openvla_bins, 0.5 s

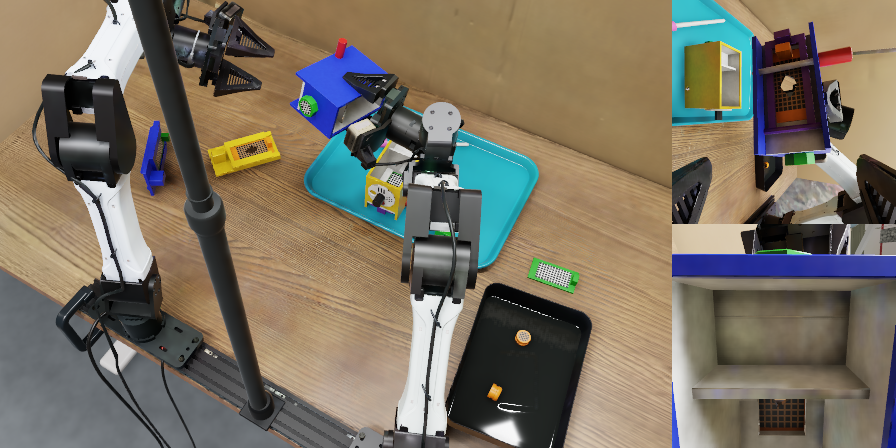R 15 -213 1108, -84 -51 17, 20 -60 -77, 70. L -125 -255 1093, 94 23 24, 32 -41 -85, 84. Camera 1067, -1 -56 -83

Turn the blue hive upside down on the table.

128 127 129 127 128 128 81 141 123 128 113 137 125 254
